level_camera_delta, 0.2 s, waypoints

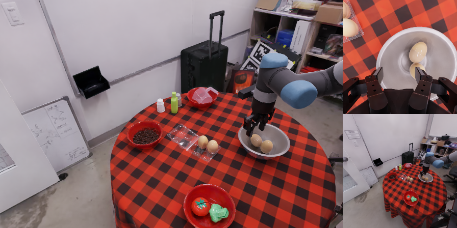R 302 584 626, 0 100 0, 86 0 51, 58. Camera 712, -3 62 79, 100 4 0

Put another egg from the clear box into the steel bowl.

R416500504500438500501
